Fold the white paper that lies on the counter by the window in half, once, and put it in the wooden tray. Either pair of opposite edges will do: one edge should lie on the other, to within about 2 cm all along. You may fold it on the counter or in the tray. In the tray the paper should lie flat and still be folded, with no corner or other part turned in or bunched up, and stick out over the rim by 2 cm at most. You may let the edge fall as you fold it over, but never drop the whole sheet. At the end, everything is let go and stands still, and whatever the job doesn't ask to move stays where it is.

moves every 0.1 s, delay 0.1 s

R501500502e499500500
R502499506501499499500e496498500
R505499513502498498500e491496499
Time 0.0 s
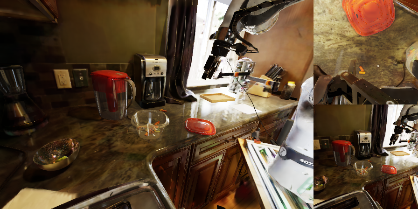C522 R559529407476597506441491420089e664449322

R509498523503496497500e484493499
R513496534504494496500e476490499
R517495544505492494500e469487501
R520495550505491493500e462485504
R523496556505490492500e457484508
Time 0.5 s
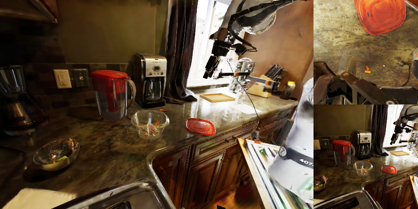C522 R564529415479597509445495417089e659448322

R527497560505488491500e454484512
R531498563504487490500e451485517
R536500566503485490500e450486523
R540502568502484490500e451487530
R545504569500483490500e452489536
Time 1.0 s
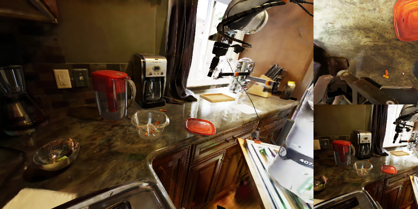C522 R576528436488598513458507410089e645443325

R550506569499483490500e456492542
R554509568498482490500e460495548
R559512566496481491500e465498552
R563514563495481492500e472501556
R567516560494481494500e479504558
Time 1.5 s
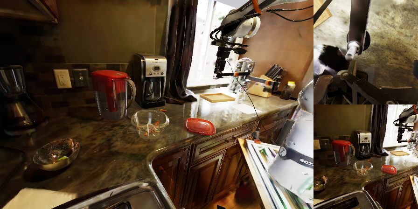C522 R599532460498599513479512403089e632441338

R569519556494481495500e486507559
R571520552494481497500e493510559
R572522547494481498500e499513557
R572522542494482499500e505515555
R572523536494482500500e510516552
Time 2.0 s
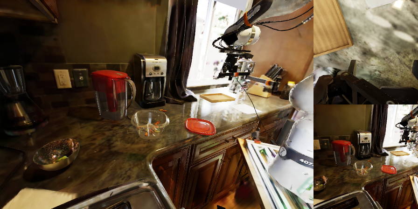C522 R628540478504600507502507400089e629443357

R570523531495483501500e515517548
R565522526495485502500e519518543
R559520522496486503500e521517538
R552518518496487504500e521517533
R544515515497489504500e520515527
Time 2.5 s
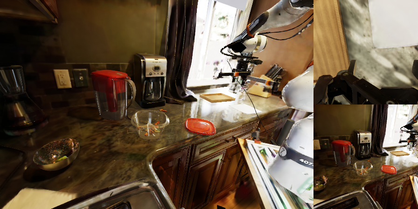C522 R656550486504600502521501402089e634448372

R535512512498491504500e517513522
R525509510499493504500e514511517
R514504508499494504500e510508512
R505500506499496503500e506505507
R500497505500497503500
